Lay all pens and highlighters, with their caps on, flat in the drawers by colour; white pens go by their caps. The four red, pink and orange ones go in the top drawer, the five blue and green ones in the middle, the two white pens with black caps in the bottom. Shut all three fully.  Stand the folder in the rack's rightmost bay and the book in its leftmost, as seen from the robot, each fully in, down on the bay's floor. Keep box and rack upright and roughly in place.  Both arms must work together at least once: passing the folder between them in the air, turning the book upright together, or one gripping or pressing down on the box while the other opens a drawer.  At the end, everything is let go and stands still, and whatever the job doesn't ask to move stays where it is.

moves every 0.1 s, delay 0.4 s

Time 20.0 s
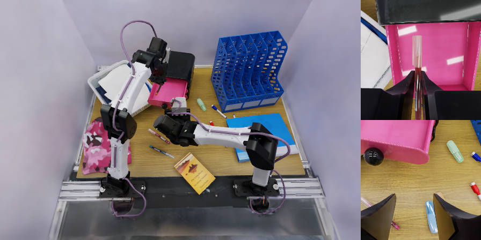C561 R493700368500542591600498501056 L473687407514586550598497478009

R530511496497496499500 L500501498500496503500
R532511499497495499500 L499501499501496503500
R532511501497494499500 L500501499501497503500
R532514501496493498500 L500501499501497503500
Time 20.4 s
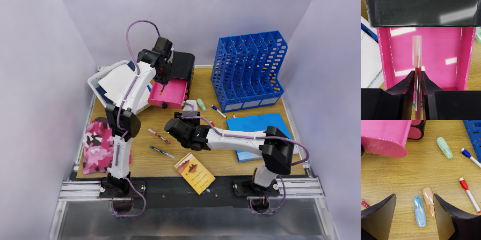C561 R504701364499542591600500501056 L477688408512586549598497480009

R533513505497492498494 L500501499501498502500
R531512508497491498494
R532514510497491498500
R532513513497491498500 L499502500
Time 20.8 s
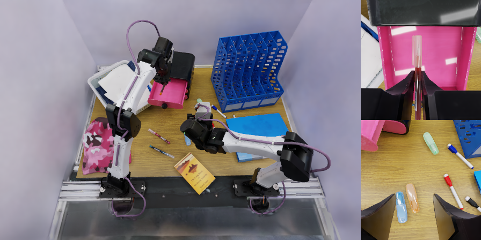C561 R517702362498545590600500502056 L477688408511586550598498481009

R530513514497490498500
R528513515497490498500
R527513516497490498494
R527512516498490499494 L501498500
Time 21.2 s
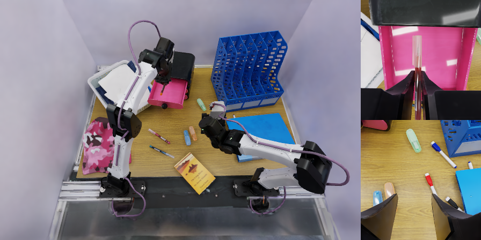C561 R533705364497547588600500504051 L477687408509586550599500483009

R522511514498490499495 L501497501
R522510515499490499500 L501496501
R523509516499490500500 L501496500
R520509515500491500500 L501496499
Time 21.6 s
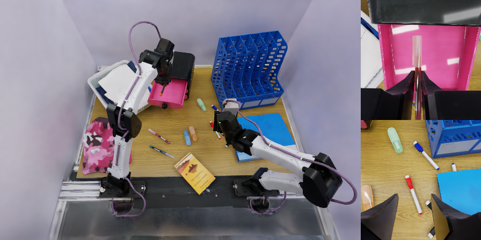C561 R545707368497549587600499504047 L477689408508587549599500483009

R518508513500493500495 L500496499
R512506512501493500495 L500496499
R511505512501495500500 L500496499
R512505511501496500500 L500496499
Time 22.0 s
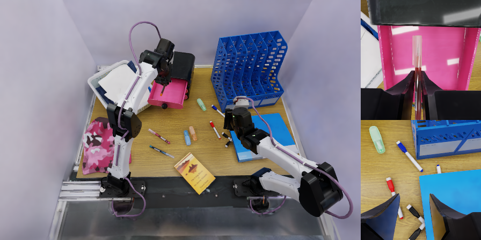C561 R557710372497552585600499504045 L477689408508586550599500483009

R505504509501496499500 L500496499
R503505508501495499500 L500496499
R502505508500495499500 L500497499
R504506508500496500500
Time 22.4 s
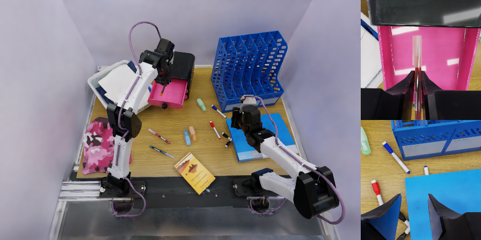C561 R565711374498553585600499503040 L477689408508586550599500483009

R505506508500497500500
R504506508500496499500
R503507509500496499500
R502507508500496499500
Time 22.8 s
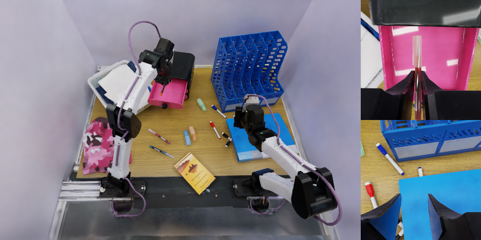C561 R568711375499553585600499502040 L477688408509586550599500483009

R499507508500496499500
R497506507500495500500
R496506507500495500500
R496506507500495500500
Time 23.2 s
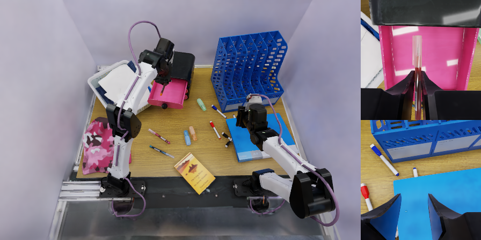C561 R571712375500553585600499501040 L477688408509586550599500483009

R496506507500496499500
R497505506500496499500
R498502504
R499499502
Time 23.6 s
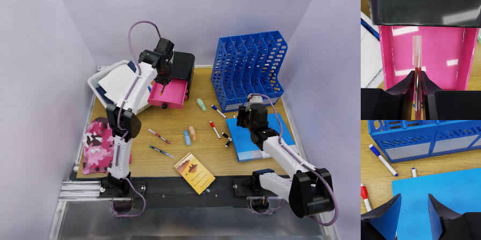C561 R571712376500553585600499501040 L477688408509586550599500483009

hold
hold
hold
hold
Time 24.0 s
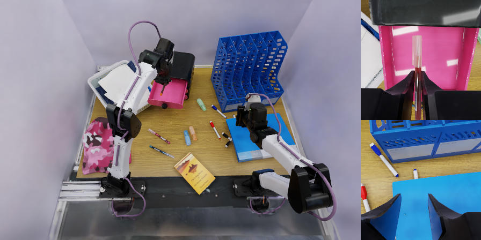C561 R571713377497553585600498505040 L477688408509586550599500483009

hold
L501497497502501499500
L502495493505502498500
L502508492504502498500
L502519495504502498500
L503524506502501499500
L503529513499501501500
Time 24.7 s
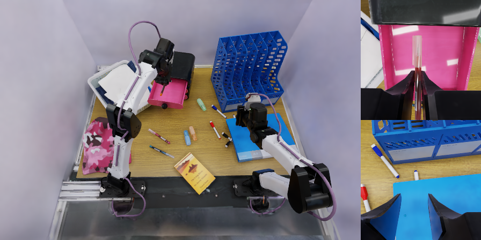C561 R570713377496553585600498505040 L477688407509586550599500483009

L505521523500501500500
L507520531500501500500
L508517535505500499500
L507513533510500497500
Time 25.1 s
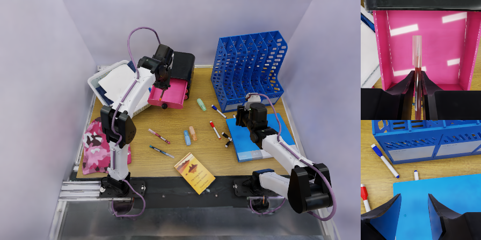C561 R570713377496553585600498505040 L476691403510585551598500482009

L503513523512500497500
L501514518514500497500
L499509512515500497500
L499501513519500496500
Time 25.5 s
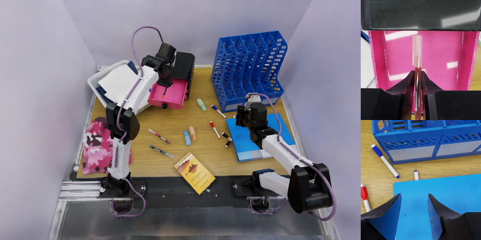C561 R570713377496553585600498505040 L479693410511584553598499481009

L497498513519499496500
L498501511518499497500
L497507506513499499500
L497513501509500500500
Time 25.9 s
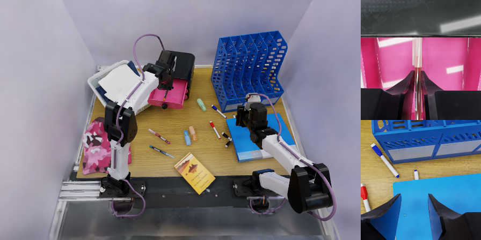C561 R570713377496553585600498505040 L479701411513581558598498481009

L497509501507500501500
L498504503506500501500
L498502504504500501511
L498502504503500501511
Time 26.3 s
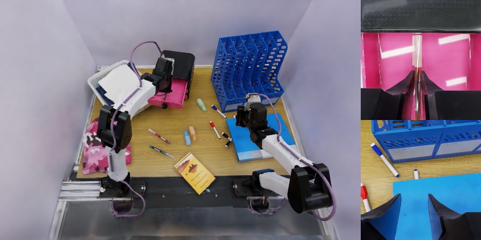C561 R570713377496553585600498505040 L478703410514573566598498481009

L497503503503500501509
L497503503
L497503502
L497501501
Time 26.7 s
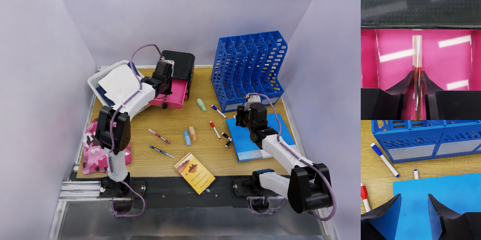C561 R570713377496553585600498505040 L478704410515571568598498481014

L498499501
L495489493497498502500
L492479487493498503500
L491460478492494503500
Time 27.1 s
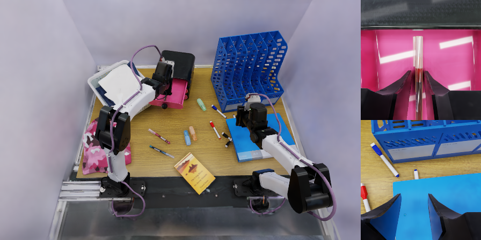C561 R570713377496553585600498505040 L478705411515570570598499480019

L493440473494491501500
L500446463496486499500
L506462453495483498500
L508483449492481498500
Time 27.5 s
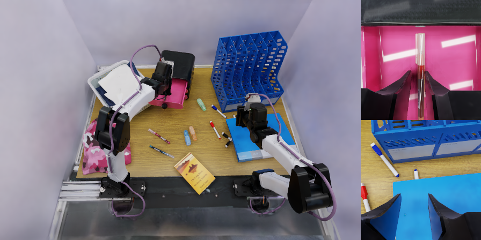C561 R570713377496553585600498505040 L477703409512572568598501481019

L511495451491481498500
L512498455492480498500
L512495457494480498500
L517496460498482496500
